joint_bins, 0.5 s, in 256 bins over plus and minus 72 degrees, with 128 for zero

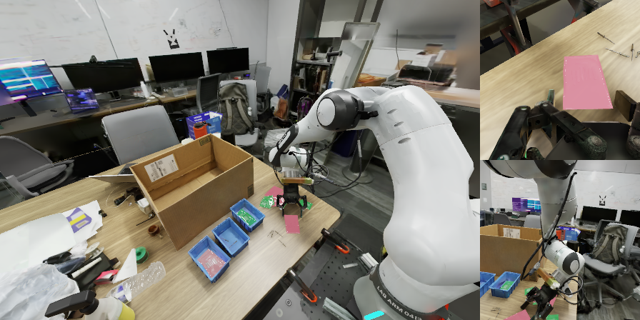R joints -27 52 3 -103 13 104 11, 377 -92 10, -59 57 -58, 70 71 -1, 75. Camera 99 395 738, 65 -47 -59, -62 -79 -5

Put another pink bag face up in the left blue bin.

128 128 128 128 128 128 128 237
